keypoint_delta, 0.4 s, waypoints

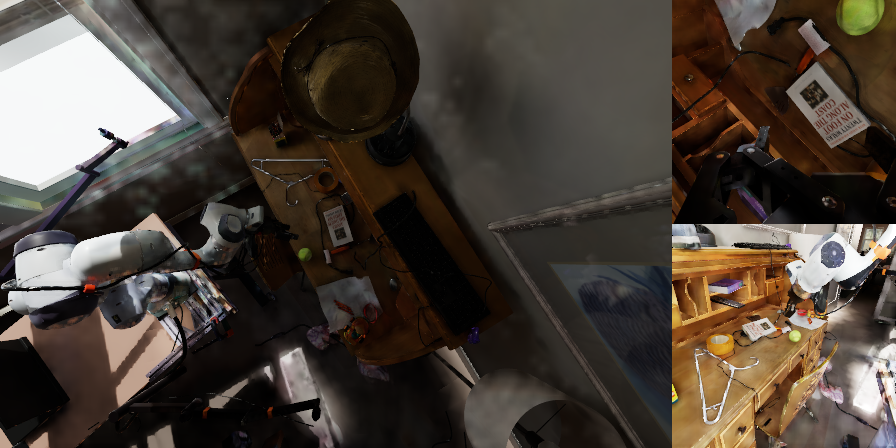R -171 1083 137, 77 63 -12, -49 71 51, 83. Camera 1302, 0 99 16, 100 0 0

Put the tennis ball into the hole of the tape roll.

R537520451421603479420526528
